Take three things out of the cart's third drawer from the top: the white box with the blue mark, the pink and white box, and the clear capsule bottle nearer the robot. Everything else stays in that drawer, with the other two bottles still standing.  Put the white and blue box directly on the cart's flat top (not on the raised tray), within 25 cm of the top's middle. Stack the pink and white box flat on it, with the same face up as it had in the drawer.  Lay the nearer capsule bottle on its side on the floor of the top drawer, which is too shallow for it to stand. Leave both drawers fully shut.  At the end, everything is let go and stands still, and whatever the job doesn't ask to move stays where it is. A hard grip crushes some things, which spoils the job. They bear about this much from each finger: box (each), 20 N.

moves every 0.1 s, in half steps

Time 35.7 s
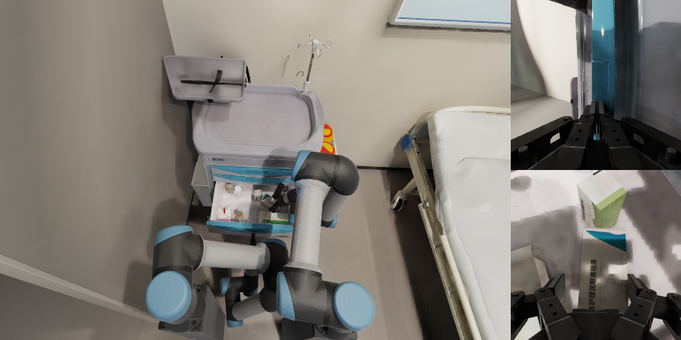C555 R535840428456586524546499589070 L508825378504443582502582557002

R502490501496498501500
R501492503
R502494507
R503496511
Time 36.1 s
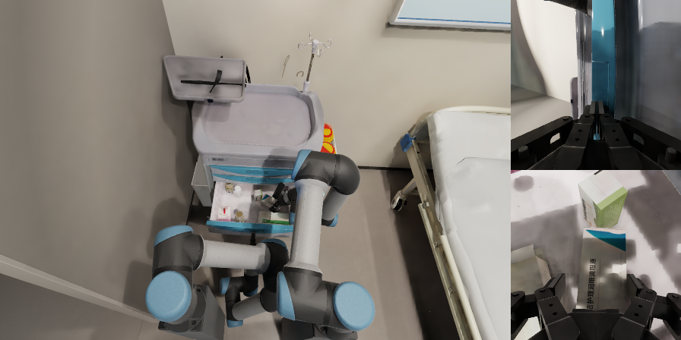C555 R535840428455587522545501589070 L508825378504443582502582557002

R503498509
R504500508
R503502505
R503502505
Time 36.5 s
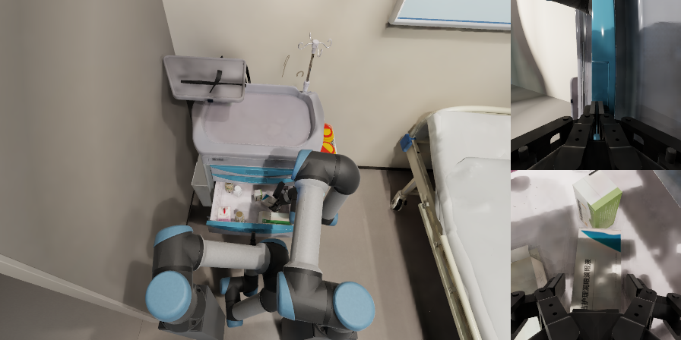C555 R536840429455587522545500589070 L508825378504443582502582557002

R501502503
R501502503
R502504501
R502506501
